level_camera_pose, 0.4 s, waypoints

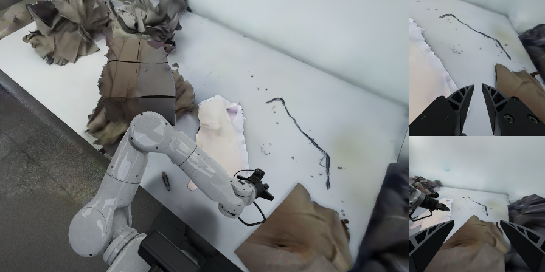R 372 655 -113, 24 28 93, 97 0 -25, 89. L 235 827 229, 56 74 37, 75 -26 -61, 26. Camera 963, 0 88 48, 100 0 0
R593664222524528593597500475089 L559707307556574537575474439026

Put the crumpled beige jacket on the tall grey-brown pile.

L576730287563572529565472429027
